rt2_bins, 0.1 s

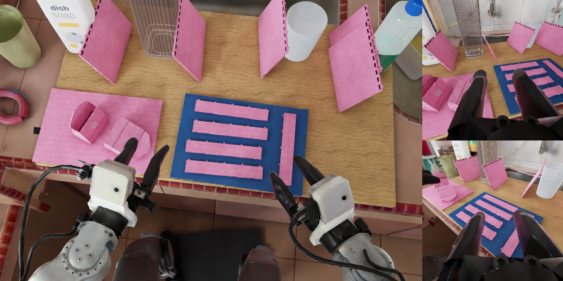R 232 -172 123, 88 40 -24, 41 -91 -2, 35. L 277 34 124, 87 -42 -25, -43 -90 1, 34. Camera 91 -47 698, 32 -3 -95, -9 -100 0

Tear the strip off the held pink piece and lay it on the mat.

1 128 128 128 128 128 128 135 128 128 128 128 128 128 138
